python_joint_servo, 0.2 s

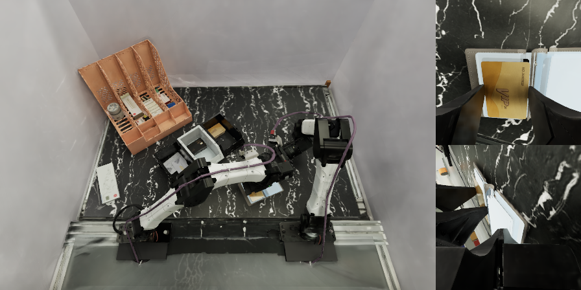R joints -4 126 72 -71 -51 -44, 239 -203 26, -30 80 -52, 23 -47 -85, 0. L joints -72 137 117 -73 -24 -94, 176 -116 27, 37 18 -91, 39 -92 -3, 53. Camera -182 10 962, 51 1 -86, 0 -100 -2
right.servo_j([-0.067, 2.191, 1.251, -1.234, -0.892, -0.763])
right.gripper.move(0.000)
left.servo_j([-1.252, 2.399, 2.046, -1.271, -0.424, -1.638])
left.gripper.move(0.053)

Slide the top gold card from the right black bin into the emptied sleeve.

right.servo_j([-0.068, 2.185, 1.241, -1.220, -0.885, -0.760])
left.servo_j([-1.247, 2.375, 2.012, -1.253, -0.421, -1.633])
left.gripper.move(0.068)
